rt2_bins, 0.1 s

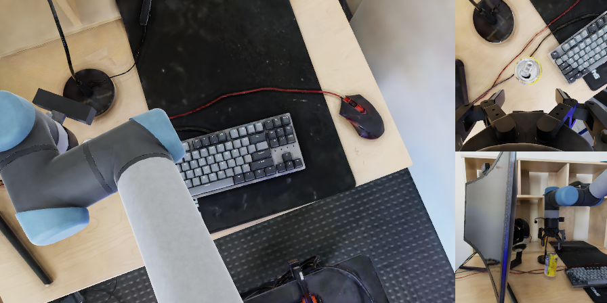R 560 195 177, -1 0 -100, -67 -75 1, 85. Camera 335 -13 966, 17 -7 -98, -37 -93 0

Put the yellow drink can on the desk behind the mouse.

0 129 128 127 129 129 128 0
